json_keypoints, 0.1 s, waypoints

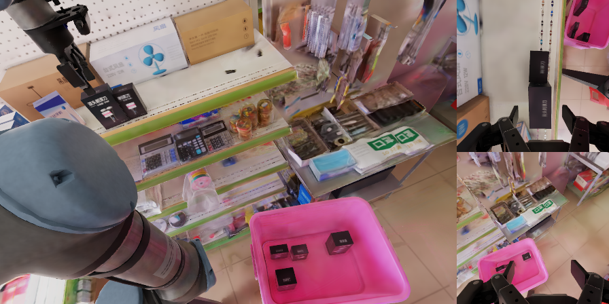R 375 -359 135, 50 0 -87, 1 -100 0, 88. L 437 550 137, 0 0 -100, -78 -63 0, 71. Camera 79 -16 463, 52 30 -80, 30 -94 -16
{"right": {"points": [314.9, -359.4, 239.3, 374.6, -305.1, 135.5, 375.4, -412.7, 135.4]}, "left": {"points": [437.1, 550.4, 257.3, 401.8, 521.7, 137.2, 473.1, 579.0, 137.4]}}

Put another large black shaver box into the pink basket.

{"left": {"points": [436.0, 552.1, 253.0, 400.3, 523.4, 132.9, 472.4, 580.6, 133.1]}}
